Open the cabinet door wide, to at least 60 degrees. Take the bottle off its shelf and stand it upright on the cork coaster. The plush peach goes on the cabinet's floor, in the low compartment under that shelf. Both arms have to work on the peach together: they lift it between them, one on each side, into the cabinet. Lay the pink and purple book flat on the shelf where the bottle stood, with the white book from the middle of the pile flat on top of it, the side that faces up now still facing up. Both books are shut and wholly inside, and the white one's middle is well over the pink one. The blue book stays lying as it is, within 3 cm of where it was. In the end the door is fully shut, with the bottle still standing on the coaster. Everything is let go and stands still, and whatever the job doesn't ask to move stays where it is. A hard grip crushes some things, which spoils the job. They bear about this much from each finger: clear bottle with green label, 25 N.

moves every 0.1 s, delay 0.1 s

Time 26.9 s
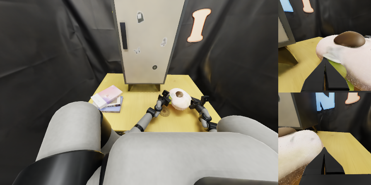C545 R607624363479499598598500521000e587603236 L568626369577501564564502423000e480604270

R491497501 L510497491 B492517500
R491497501 L510497492 B491517500
R491497501 L510497491 B491517501
R491497501 L510497491 B491518501
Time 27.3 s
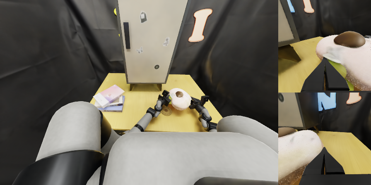C545 R606624358479499598598500521000e586603230 L567626363577501563563502423000e479604264

R491497501 L510497492 B493513500
R491497501 L510497491 B496509500
R491497501 L510497492 B498505500
R491497501 L510497491
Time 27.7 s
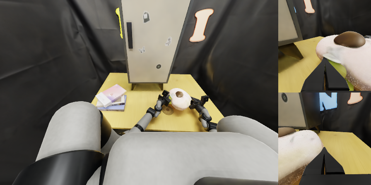C544 R611626363480499598598500520000e590604235 L571627369578501563563502422000e483605270

R491497501 L510497491
R491497501 L510497492
R482495500500494501500 L500495488500498499500
R473494500500491501500 L491494483500495499500
R462494499500487501500 L481496478499492499500
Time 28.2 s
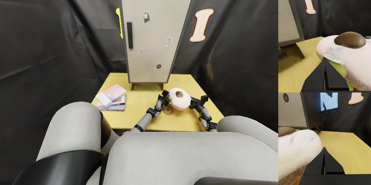C544 R609625363477499597597499523000e591604235 L570626368575500566566502425000e482606268

R456496499499485501500 L475500476498491500500
R456496498500485501500 L476500475498492499500
R455496497500486500500 L476501475498492499500
R454497496500486500500 L476502475498492499500
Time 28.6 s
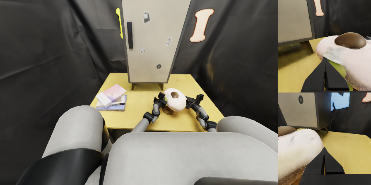C544 R597624363463499593593500537000e592603235 L557624363565499576576502435000e474609258

R454496496500486501500 L476502475499492499500
R453498495500486500500 L477503475498492500500
R451497494500485500500 L475502475498491500500e497503461
R451498493500485500500 L476501477499492499500e503502458
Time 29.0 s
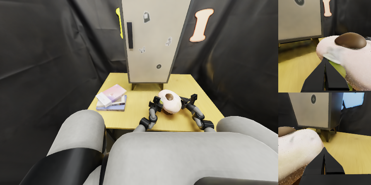C544 R583625362450499587587501550000e592603235 L544624356553499585585502447000e469611247

R451497494500485500500 L477503476498492498500
R451496494500485500500 L478502475498492499500
R463495495501489501500e499500503 L489499483499496499500e499498479
R465497493500490501500 L491501484499497499500e500497480
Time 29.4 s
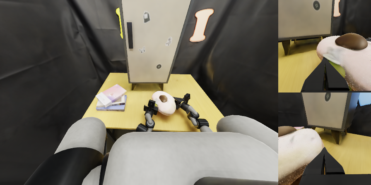C544 R570625361438500579579500562000e593603236 L532625350540499592592502460000e468611234

R459499492500488501500 L486501482500495499500
R449501491500485501500 L477500479500492499500
R453502491500486501500 L481502480500493499500
R457507490499488501500 L485505481500494498500
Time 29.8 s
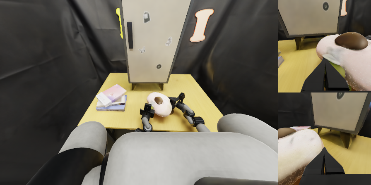C544 R558624360429500571571499571000e593603239 L522626345529500596596502471000e467610226

R461508490500489501500 L488506484500495498500
R464508490500490501500 L490505487500496499500
R470505491499491501500 L495501490500498499500
R476507492499493502500 L499503492
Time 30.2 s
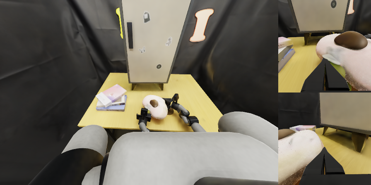C544 R549627360423500564564499577000e591604242 L514631340520501598598502480000e466609221

R481510492499494501500 L502504495501501498500
R482513491499495501500 L503505496
R484511491499495501500 L505505497500500498500
R484508492499495502500 L504502498
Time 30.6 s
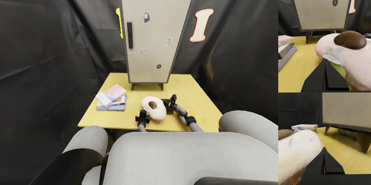C544 R546631359421500561561499579000e589605244 L512634338519500598598502481000e466609220

R485508492499496501500 L505501499
R485509492499496501500 L505503498
R487509492499496501500 L506502499
R486506492499496501500 L506500499
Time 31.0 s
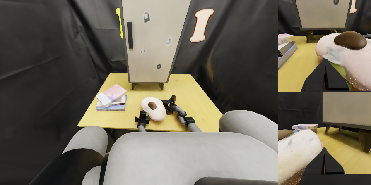C544 R545632360421499561561498579000e588605245 L512636338518500598598502482000e467609220

R487505491498497501500 L506499500
R487505491498497501500 L506498499
R488505491498497501500 L506498499
R487505491498497501500 L506498499
R488505491498497501500 L506498499
R488505491498497501500 L506498499
R488505491499497501500 L506497500
R487505491499497501500 L506497499
R487505491498497501500 L506497499
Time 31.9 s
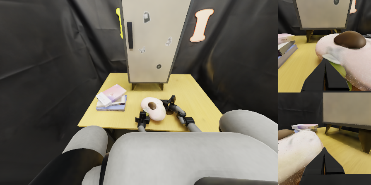C544 R545633360421499561561498579000e588605246 L512636338517499598598501483000e467609220

R487505491498496501500 L506497500
R488506491498497501500 L506497500
R487505491498497501500 L506497500
R491505493498496501500 L502497497
R495505495498497501500 L499497495
R503504499498498501500 L491499492e501495485
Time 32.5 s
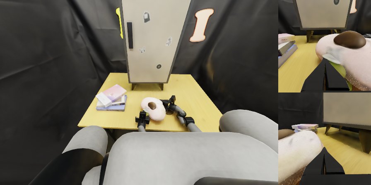C544 R545633360420499560560498580000e588605246 L512636338517499598598501483000e467609220

R512502503 L484498489500503499500e501493479
R521501499499507501500 L479501495499506499500
R527499494500514500500 L479501503499510499500
R525498485500519500500 L478500512500514501500
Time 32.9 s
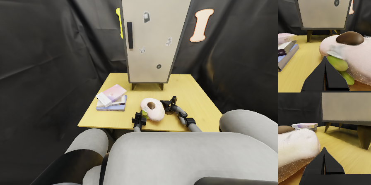C544 R549634359422500563563499578000e588605244 L506636336524500597597500476000e465607216

R522506476499520501500 L480496517501516500500
R518505471499520501500 L484496522500516500500
R516504470499520500500 L488499525500516500500
R512501469499521500500 L494500528500515501500
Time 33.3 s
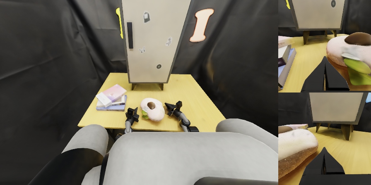C544 R558635351443499582582500558000e585606229 L499635343544499590590500456000e453606223

R510502468499521500500 L498499530500515501500
R505501467499521501500 L505496530500515500500
R503501470499519501500 L506497527500514500500
R501499480500513501500e494493480 L506498519500509500500
